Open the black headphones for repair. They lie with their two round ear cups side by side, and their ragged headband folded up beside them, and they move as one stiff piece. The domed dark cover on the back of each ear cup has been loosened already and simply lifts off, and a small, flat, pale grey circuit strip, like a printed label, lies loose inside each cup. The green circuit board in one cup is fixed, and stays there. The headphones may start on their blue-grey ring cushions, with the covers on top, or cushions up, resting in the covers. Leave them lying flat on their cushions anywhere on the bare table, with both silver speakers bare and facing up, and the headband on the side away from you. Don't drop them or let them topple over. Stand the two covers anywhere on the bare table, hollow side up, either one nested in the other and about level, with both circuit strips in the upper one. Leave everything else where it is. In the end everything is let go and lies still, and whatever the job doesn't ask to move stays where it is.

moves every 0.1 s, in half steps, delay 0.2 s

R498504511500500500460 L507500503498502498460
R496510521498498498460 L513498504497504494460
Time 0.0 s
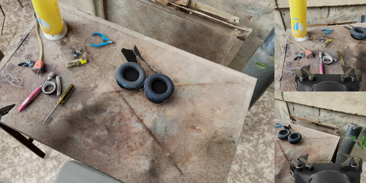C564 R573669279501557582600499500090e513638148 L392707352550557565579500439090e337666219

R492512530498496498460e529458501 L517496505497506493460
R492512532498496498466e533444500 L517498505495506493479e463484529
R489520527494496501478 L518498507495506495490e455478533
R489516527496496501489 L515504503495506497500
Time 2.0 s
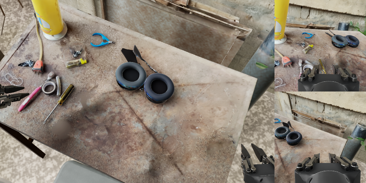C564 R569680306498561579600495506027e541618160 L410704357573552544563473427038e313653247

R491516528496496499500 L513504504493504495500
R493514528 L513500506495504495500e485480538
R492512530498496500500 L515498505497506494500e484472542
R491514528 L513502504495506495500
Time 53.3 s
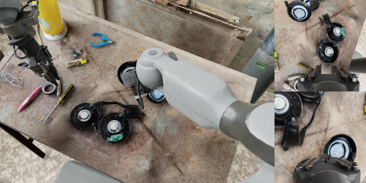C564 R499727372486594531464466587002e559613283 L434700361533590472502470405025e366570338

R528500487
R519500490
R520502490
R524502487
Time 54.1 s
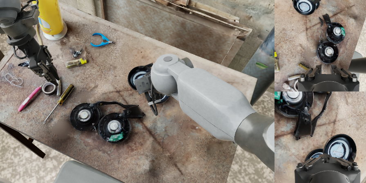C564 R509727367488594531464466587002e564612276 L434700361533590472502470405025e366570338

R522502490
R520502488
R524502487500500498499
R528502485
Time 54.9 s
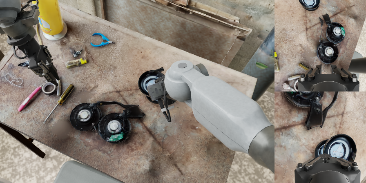C564 R519727362489594531463467587002e568611269 L434700361533590472502470405026e366570338

R513526491
R509530494
R505526495
R504522497
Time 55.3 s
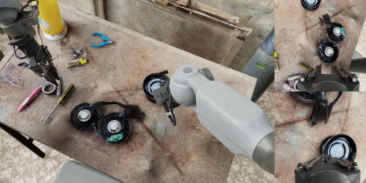C564 R522730361489594531463467587002e568611267 L434700361533590472502470405026e366570338

R500514500500498500514
R496506503500498500511
R497500505500500500508
R496498503
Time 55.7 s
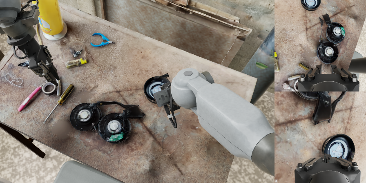C564 R522732361489594531463467587011e568612267 L434700361533590472502470405026e366570338

R500466498
R502436491
R519418480
R534420465
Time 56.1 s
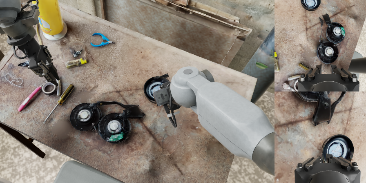C564 R522727360490595530463468587012e569610264 L434700361533590472502470405026e366570338

R550424452
R560426444
R564426441
R562426441
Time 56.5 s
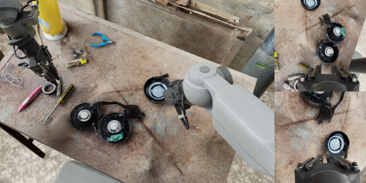C564 R530712350489595530462468587012e573605250 L434700361533590472502470405026e366570338

R538454466
R517484491
hold
hold
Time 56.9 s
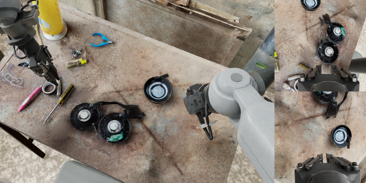C564 R538702343489594531463467587012e575605236 L434700361533590472502470405026e366570338

hold
hold
hold
hold
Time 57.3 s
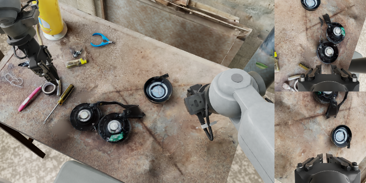C564 R538702343489594531463467587012e575605235 L434700361533590472502470405026e366570338

hold
hold
hold
hold
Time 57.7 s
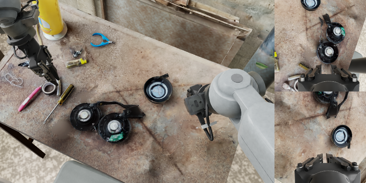C564 R538702343489594531463467587012e575605235 L434700361533590472502470405026e366570338

hold
hold
hold
hold
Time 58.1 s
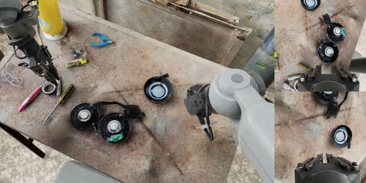C564 R538702343489594531463467587012e575605235 L434700361533590472502470405026e366570338

done
